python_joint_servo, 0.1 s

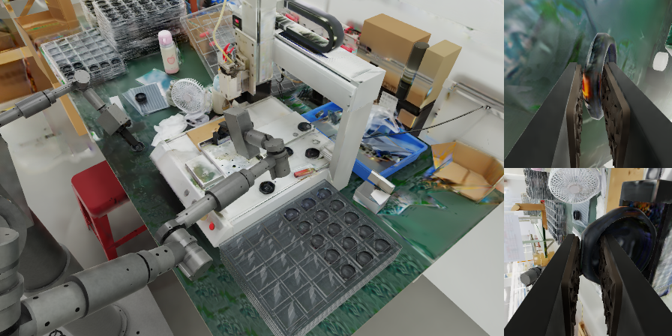R joints 154 -105 -60 -31 57 78 -2, 619 52 250, 1 91 -41, 4 -41 -91, 11. L joints 84 109 -116 -89 -49 84 -9, 383 399 38, 27 -66 -70, 27 -65 71, 10. Camera 176 -721 1007, 40 55 -74, 81 -59 0
right.servo_j([2.687, -1.831, -1.052, -0.534, 0.993, 1.367, -0.038])
right.gripper.move(0.011)
left.servo_j([1.468, 1.897, -2.023, -1.561, -0.862, 1.467, -0.151])
left.gripper.move(0.010)

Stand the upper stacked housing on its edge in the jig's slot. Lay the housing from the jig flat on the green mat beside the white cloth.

right.servo_j([2.686, -1.831, -1.054, -0.534, 0.991, 1.363, -0.041])
right.gripper.move(0.007)
left.servo_j([1.469, 1.897, -2.021, -1.558, -0.861, 1.463, -0.144])
left.gripper.move(0.005)
